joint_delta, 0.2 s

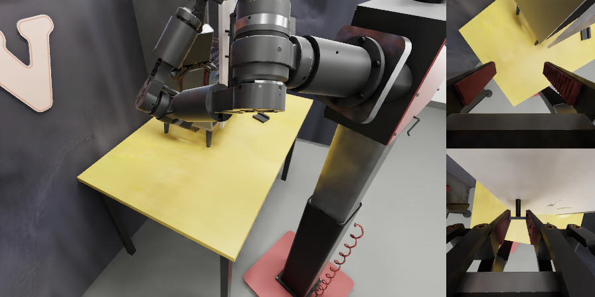R joints 5 81 57 -66 55 112 37, 476 46 566, 29 17 -94, 50 -86 0, 29. L joints 27 75 -71 -114 -55 136 -66, 425 283 432, 25 -5 -97, -22 -98 0, 84. Camera -227 733 855, 56 -51 -66, -67 -74 0

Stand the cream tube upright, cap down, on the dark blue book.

R528535497592460473497489 L499502503499503502499501
